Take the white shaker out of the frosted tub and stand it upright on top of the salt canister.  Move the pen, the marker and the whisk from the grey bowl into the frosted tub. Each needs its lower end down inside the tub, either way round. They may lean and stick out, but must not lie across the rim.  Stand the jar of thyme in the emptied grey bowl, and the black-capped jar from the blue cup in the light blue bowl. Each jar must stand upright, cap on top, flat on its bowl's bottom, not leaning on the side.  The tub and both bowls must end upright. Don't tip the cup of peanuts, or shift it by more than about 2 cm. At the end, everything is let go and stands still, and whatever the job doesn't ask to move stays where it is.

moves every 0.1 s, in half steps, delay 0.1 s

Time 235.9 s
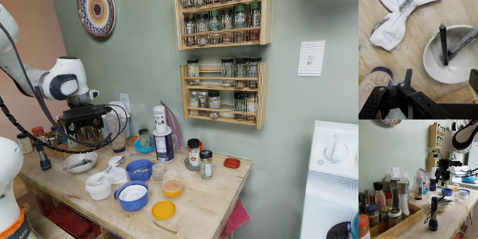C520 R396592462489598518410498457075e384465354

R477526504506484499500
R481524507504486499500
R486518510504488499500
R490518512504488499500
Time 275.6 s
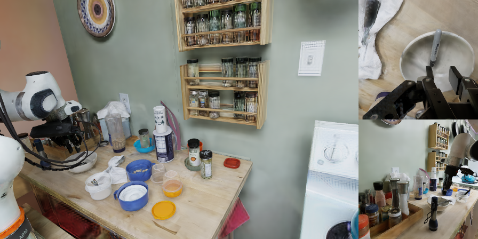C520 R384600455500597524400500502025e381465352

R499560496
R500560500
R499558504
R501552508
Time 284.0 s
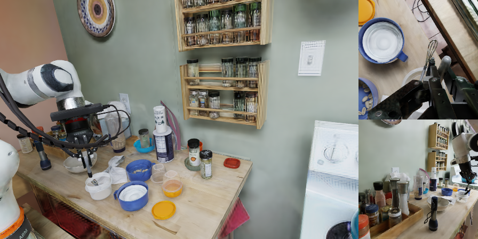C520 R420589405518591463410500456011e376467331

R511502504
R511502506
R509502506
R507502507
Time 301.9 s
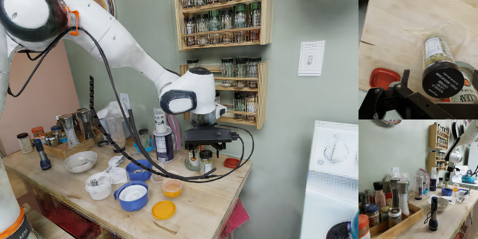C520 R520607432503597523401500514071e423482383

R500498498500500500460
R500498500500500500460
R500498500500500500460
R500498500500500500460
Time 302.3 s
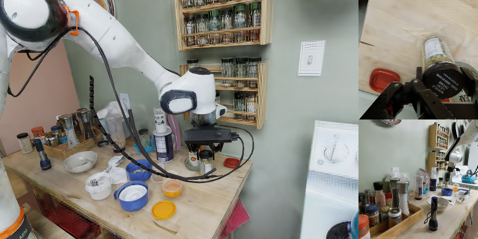C520 R520607432503597523401499514050e423482383

R500498500500500500460
R500498500500500500460
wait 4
R500482500
R500466500
R500432500
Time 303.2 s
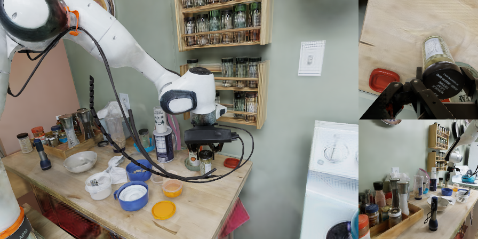C520 R520606432502597523401499514050e423481383

R502402498
R484376499
R465360502
R436388507
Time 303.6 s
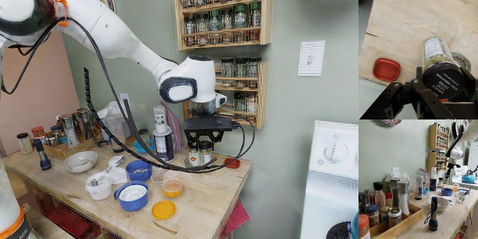C520 R519592432502597524401499513050e418477377

R413426509
R395462507
R414488501
R417496499496504497490
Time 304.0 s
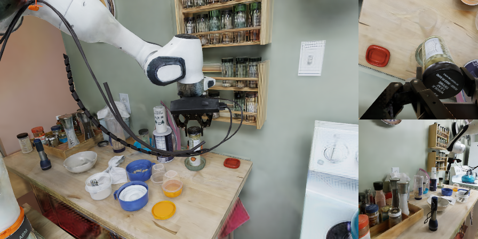C520 R507582434500597523401498512050e409471370

R418498501497506495490
R409498506499506494490
R426496507499504494490
R423494508501504494490
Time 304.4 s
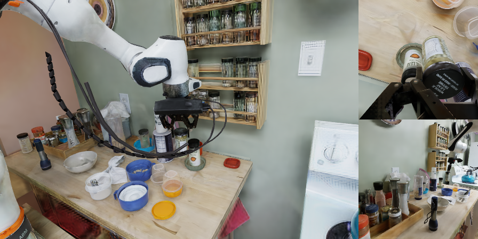C520 R495583435500598522401497513050e403468365

R419494508501504494490
R411494508501504494490
R428494507501504494490
R425492509501504494490
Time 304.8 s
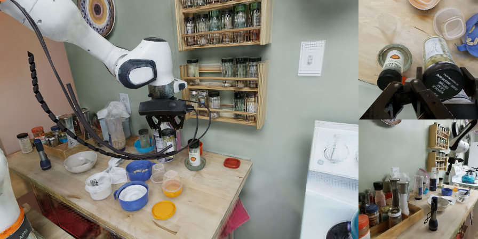C520 R483583436500598521401497512050e398466359

R423492508501504492490
R413494511501504492490
R429494509503504492490
R426494513503504494490
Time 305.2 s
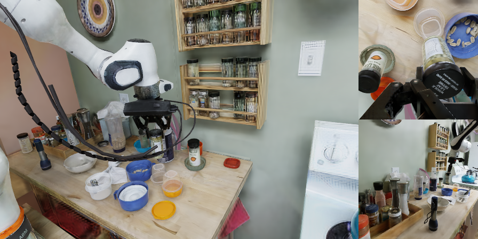C520 R471583437500598521401497512050e393465354

R424494515503504494490
R416494517503504494490
R432494516503504494490
R428492517503504492490
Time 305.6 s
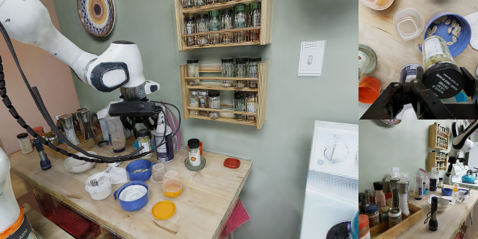C520 R459583439500598521401497512050e388465349

R425492519503504492490
R417494521503504494490
R434494518503504494490
R431494522505504495490
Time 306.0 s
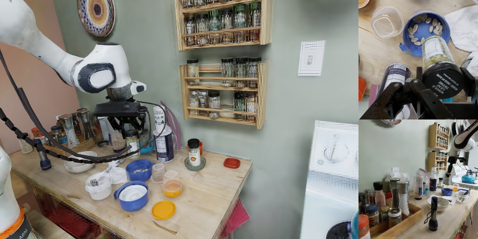C520 R449583441500598521401497513050e384465346

R429494524505504495490
R418494528505504495490
R435494525505504495490
R432492528505504495490
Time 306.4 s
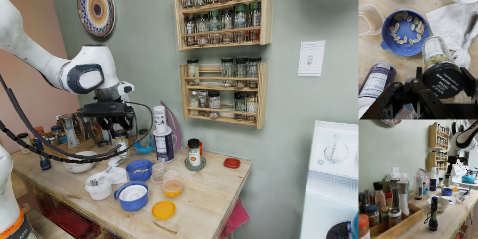C520 R436583444501598520401498512050e381465342

R427492531505504495490
R418494536505504497490
R433494531505504497490
R431494532505504497490
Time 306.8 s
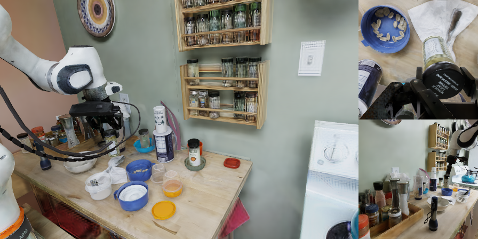C520 R425583448501598520401499512050e379465341

R426494535507506497490
R415494542507506497490
R430494536506504499490
R426494535506504499490
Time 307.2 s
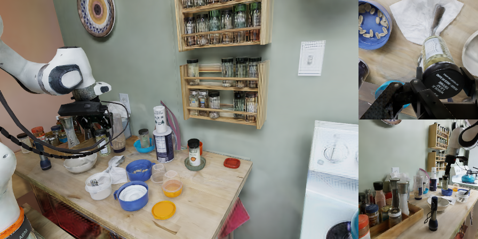C520 R414583452503598520401500512050e377466340

R424494537506504501490
R415494543506506501490
R430494540506504501490
R427494544506504501490
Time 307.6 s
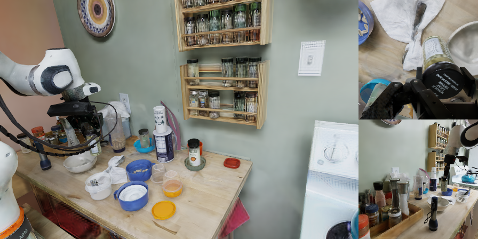C520 R404583455503598520401501512050e376466341

R422494549506504501490
R415494554506504503490
R426496550506504503490
R434506549506504503490
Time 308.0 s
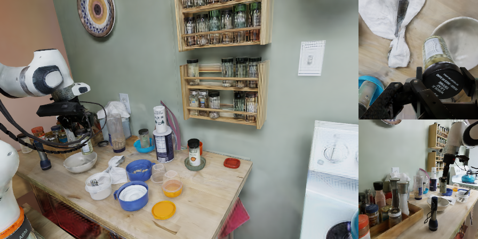C520 R393583458504598520401502512050e375466342

R445514545506504503490
R449518544503504505490
R454518540503504505490
R460514540503504505490
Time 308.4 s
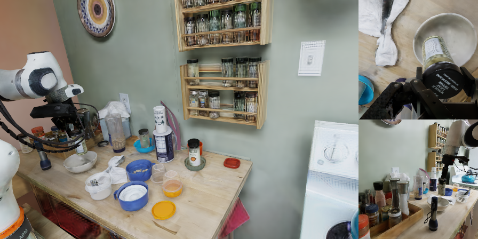C520 R387585460504598521401501513050e375466344

R469508535504504503490
R476508532504504503490
R480510531
R482514529
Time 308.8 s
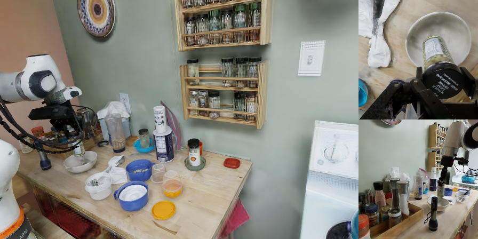C520 R385587461503598520401501513050e375465347

R483516527
R485518528
R487512526
R489506525
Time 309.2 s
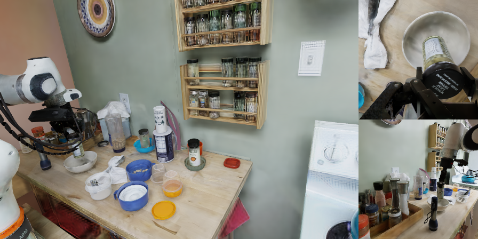C520 R383590462503598520401500514050e376465349

R492502523
R492498523
R492498523
R492498519
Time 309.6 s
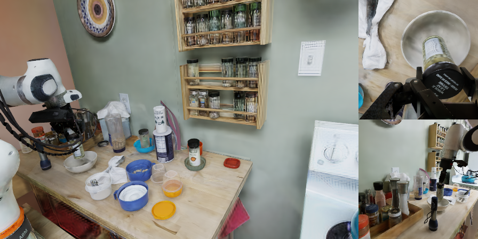C520 R383590463503598521401500514050e376465351

R493500515
R494500509
R497500504
hold
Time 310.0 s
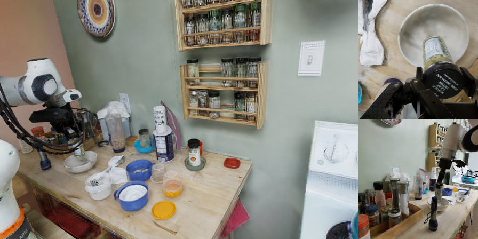C520 R382590465503598522401500515050e377465352

hold
hold
hold
hold
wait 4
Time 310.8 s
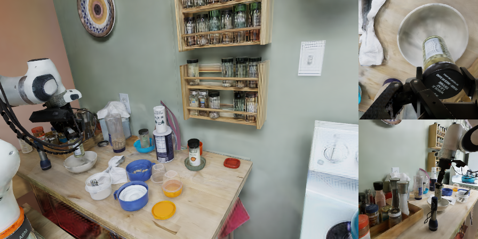C520 R382590465503598522401500515050e377465353

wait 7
R501512496
R501524496
R501542496
R500554498
R498550500
R498550502
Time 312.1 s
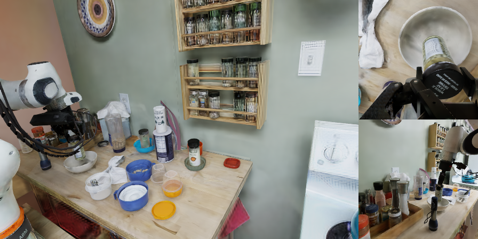C520 R383594464503597522401500514050e378465355

R497546504
R499542506
R499538506
R499530506
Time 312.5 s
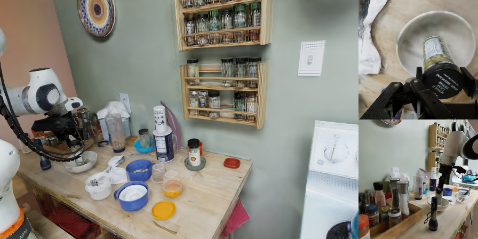C520 R382599464503597522401500513050e379465359

R501528504
R501528504
R501530504
R502530502
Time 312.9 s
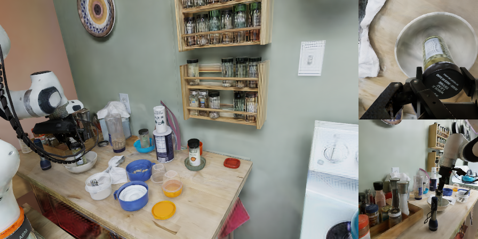C520 R382602464503597522401500513050e380465361

R499524504
R499520504
R499514504
R501512504
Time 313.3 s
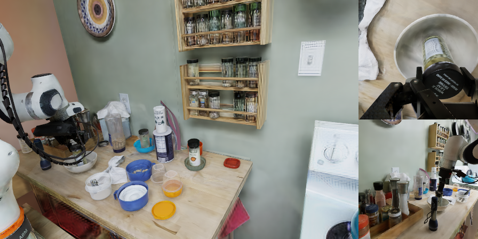C520 R382603464503598522401500513050e381466363

R501510504
R501510504
R499510504
R500508502
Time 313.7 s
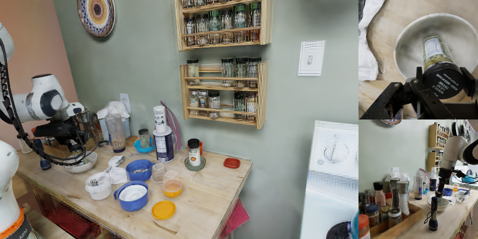C520 R383604464503597522401500514050e381466363

R500504502
hold
hold
hold
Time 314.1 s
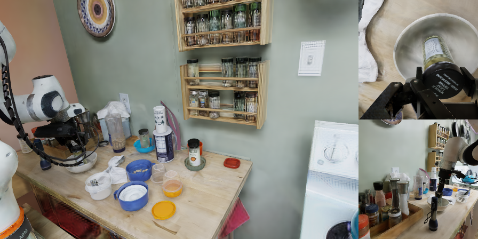C520 R383605464503597522401500515050e381466364

R500500502500500500525
R500500502500500500525
R500500502500500500525
R500500502500500500519
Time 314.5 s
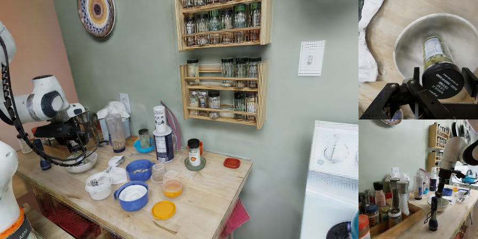C520 R383605464503597522401500515065e381466364

R500500500500500500510
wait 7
R499484496
R497468491
R497436483
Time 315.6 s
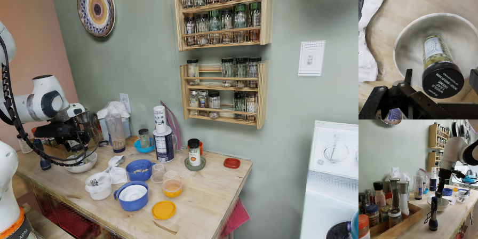C520 R383604464503597523401500515075e380466362

R495404473
R494382466
R491370460
R491386460
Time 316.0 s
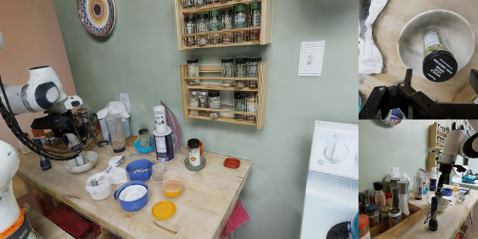C520 R383592463504597522401501517075e377465353

R491406462
R490442468499494504500
R490468476497494504500
R489488480497494506500
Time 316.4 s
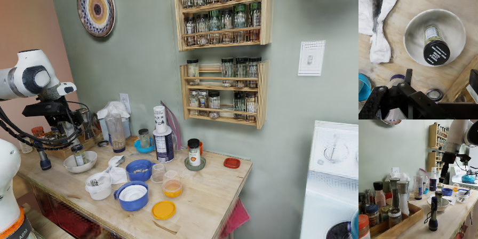C520 R383581461506597523401502517075e374466341

R489496482497496506500
R489498484497496506500
R489498484497496506500
R490496486499496504500
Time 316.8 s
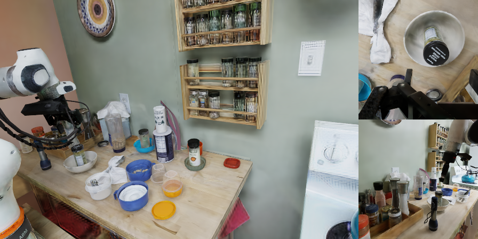C520 R383581460505597523401501516075e374466340

R494496489
R497496491
R501498494
R503500496
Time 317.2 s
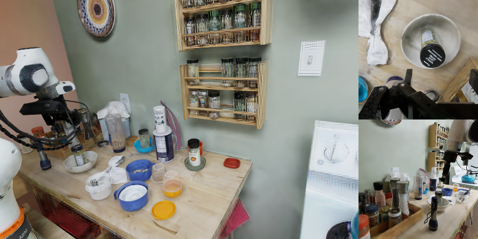C520 R381580459503597522401500515075e374466338

hold
hold
hold
hold
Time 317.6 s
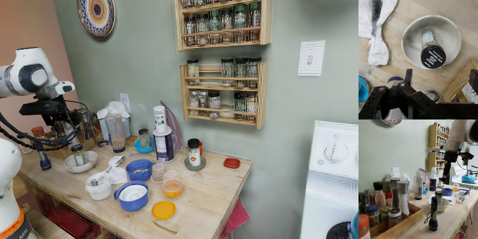C520 R382580458503597522401500515075e374466337

hold
hold
hold
hold
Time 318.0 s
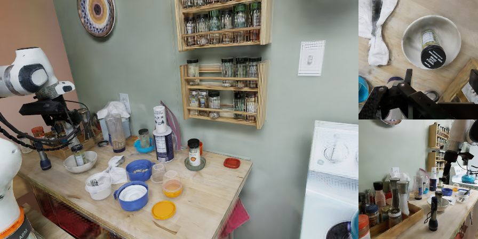C520 R382580458503597522401500515075e374466337

hold
hold
hold
hold
